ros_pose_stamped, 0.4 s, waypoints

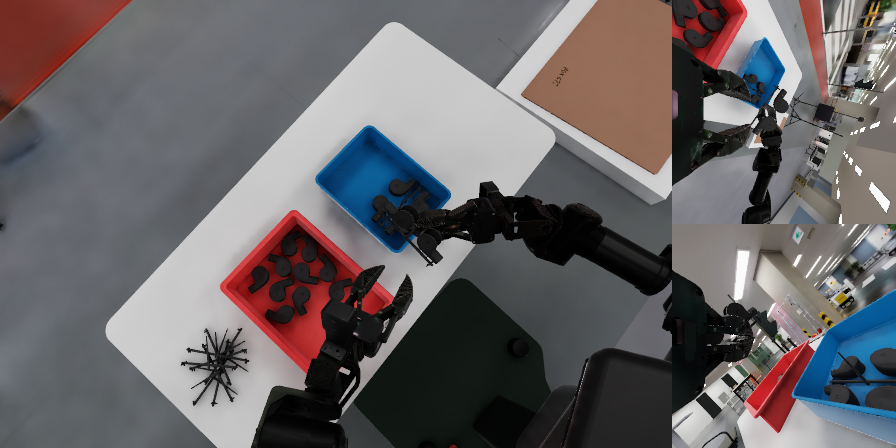R 422 -131 226, 69 72 -8, -54 43 -72, 4. L 390 -21 289, 12 -89 -43, -90 -28 33, 46. Camera 401 112 1098, 16 -16 -97, -75 -66 -2
right_pose: {position: {x: 0.4217, y: -0.1310, z: 0.2265}, orientation: {x: -0.532, y: 0.509, z: 0.002, w: 0.677}}
right_gripper: {position: 0.0035}
left_pose: {position: {x: 0.3898, y: -0.0213, z: 0.2893}, orientation: {x: 0.728, y: -0.430, z: 0.330, w: 0.420}}
left_gripper: {position: 0.0461}

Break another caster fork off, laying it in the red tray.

right_pose: {position: {x: 0.4220, y: -0.1312, z: 0.2263}, orientation: {x: -0.532, y: 0.509, z: 0.002, w: 0.677}}
right_gripper: {position: 0.0000}
left_pose: {position: {x: 0.3769, y: -0.0701, z: 0.2973}, orientation: {x: 0.686, y: -0.437, z: 0.345, w: 0.467}}
left_gripper: {position: 0.0456}
